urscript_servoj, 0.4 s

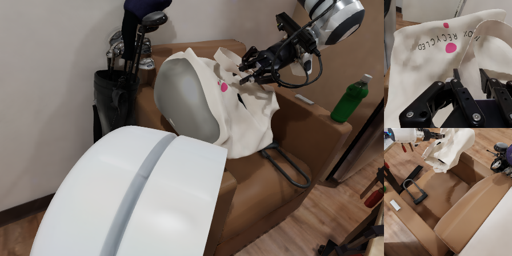R joints 27 21 -31 -129 98 114 18, 588 143 231, 37 82 -44, 91 -25 32, 34. Camera 279 680 482, 53 -60 -60, -70 -71 9
servoj([0.4642, 0.3594, -0.5475, -2.2530, 1.7019, 1.9984, 0.3096])
rq_move(157)

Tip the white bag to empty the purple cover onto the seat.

servoj([0.4137, 0.4794, -0.5422, -2.2376, 1.7264, 1.9666, 0.2850])
rq_move(255)
